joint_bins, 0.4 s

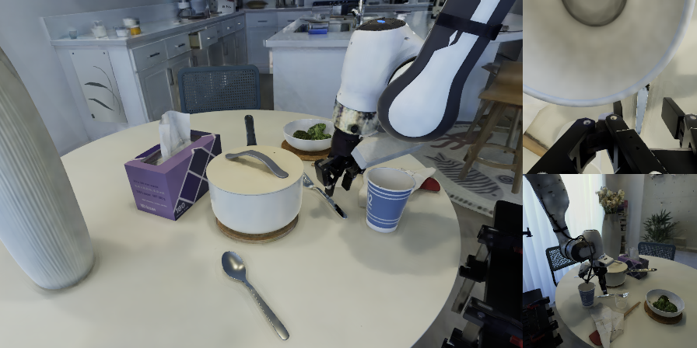R joints 7 19 -13 -144 -11 172 34, 499 -58 52, 15 -11 -98, 49 87 -2, 44. Camera 302 503 435, 50 -70 -51, -82 -57 -3

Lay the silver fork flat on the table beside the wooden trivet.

127 138 129 131 131 137 127 128
